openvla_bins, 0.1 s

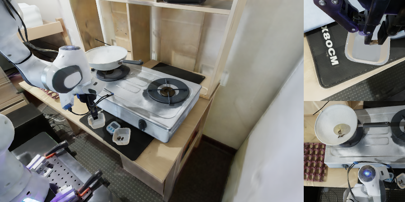R -283 74 760, 0 76 65, 50 56 -66, 17. Camera 624, -1 -76 -65

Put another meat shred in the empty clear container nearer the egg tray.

128 128 128 128 128 128 46
